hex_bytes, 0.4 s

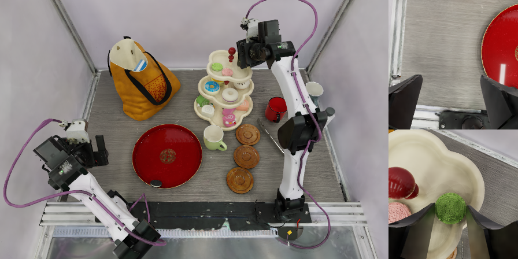R 187 683 706, -31 63 71, 92 0 40, 42. L -364 748 340, -6 65 76, 100 -1 8, 82. Camera 961, -2 87 50, 100 2 0

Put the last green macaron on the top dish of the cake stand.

8008087FF800800800C318008008008008008000B0
